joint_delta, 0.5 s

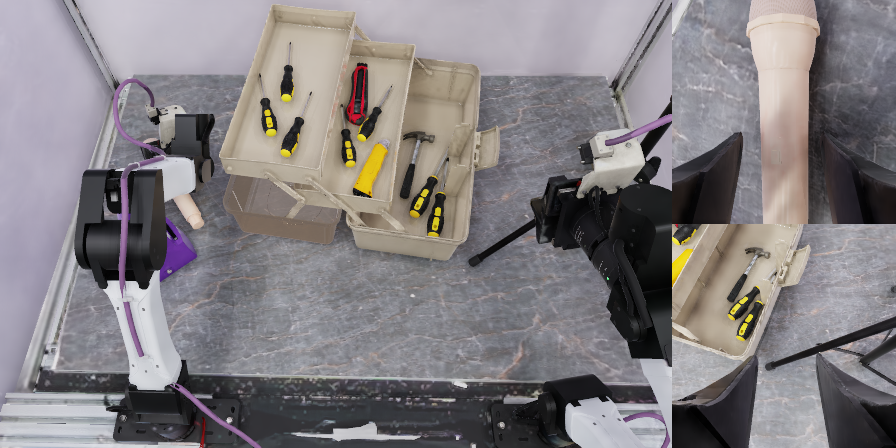R joints 10 40 57 -37 1 0, 248 -255 306, 92 17 -34, 18 -98 0, 46. L joints 0 118 71 -1 -36 -14, 471 394 30, 53 58 -62, 55 -79 -27, 55. Camera -169 17 962, 50 3 -87, 2 -100 -3

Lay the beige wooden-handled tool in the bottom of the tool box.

R500500500500500500499 L499494505488499499445
